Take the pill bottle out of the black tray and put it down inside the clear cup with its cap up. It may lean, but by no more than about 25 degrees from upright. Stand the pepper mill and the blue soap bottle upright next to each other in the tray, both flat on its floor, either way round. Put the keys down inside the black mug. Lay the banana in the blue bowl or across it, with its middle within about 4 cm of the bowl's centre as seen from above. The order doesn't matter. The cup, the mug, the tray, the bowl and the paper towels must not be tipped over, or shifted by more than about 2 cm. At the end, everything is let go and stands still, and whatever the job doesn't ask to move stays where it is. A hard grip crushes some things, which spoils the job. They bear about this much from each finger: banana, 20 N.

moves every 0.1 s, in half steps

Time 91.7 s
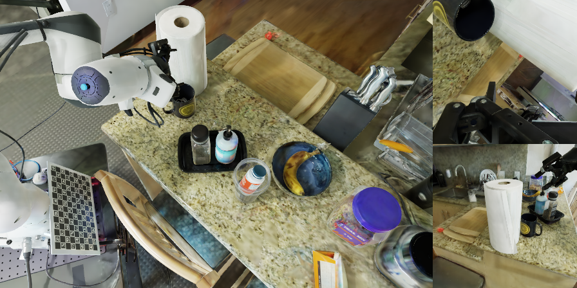C562 R478657399535562570479432570086e353596301

hold
hold
hold
hold
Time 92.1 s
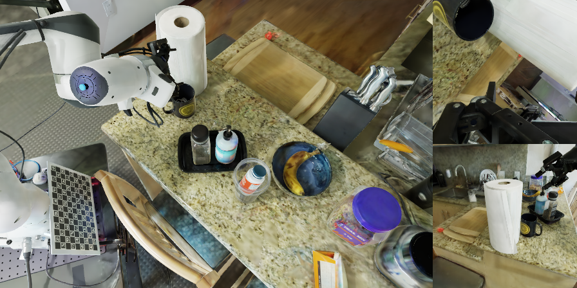C562 R478657399535561571479432570086e353596301

hold
hold
hold
hold
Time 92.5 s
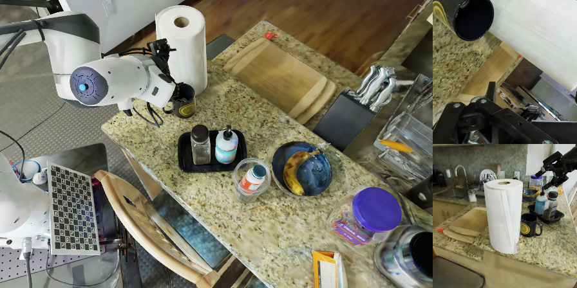C562 R478657399535561571479432570086e353596301

hold
hold
hold
hold
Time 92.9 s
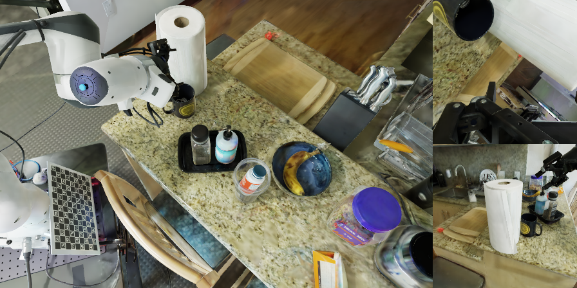C562 R478657399535561571479432570086e353596301

hold
hold
hold
hold
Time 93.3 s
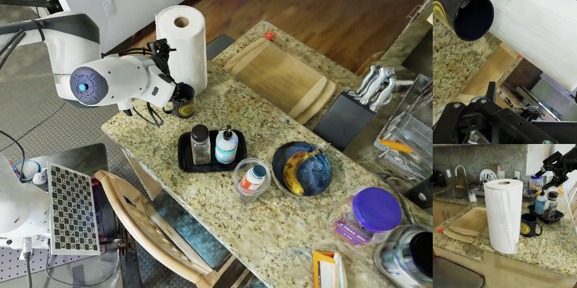C562 R478657399535561571479432570086e353596301

done
